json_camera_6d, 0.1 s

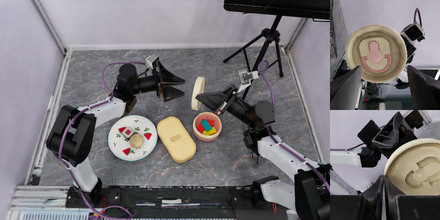R 117 -47 811, -82 -57 10, 28 -24 93, 3. L 57 -82 869, 98 -18 8, -3 -51 -86, 66. Camera 969, -3 -49 -87
{"right": {"position": [0.117, -0.047, 0.811], "rotation": [0.507, -0.786, -0.354, 0.278, -0.239, 0.930], "gripper": 0.003}, "left": {"position": [0.057, -0.082, 0.869], "rotation": [-0.200, -0.839, 0.507, -0.025, -0.513, -0.858], "gripper": 0.066}}

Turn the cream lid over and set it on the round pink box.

{"right": {"position": [0.114, -0.058, 0.795], "rotation": [0.566, -0.735, -0.374, 0.257, -0.273, 0.927], "gripper": 0.000}, "left": {"position": [0.066, -0.090, 0.861], "rotation": [-0.201, -0.850, 0.487, -0.042, -0.489, -0.871], "gripper": 0.067}}
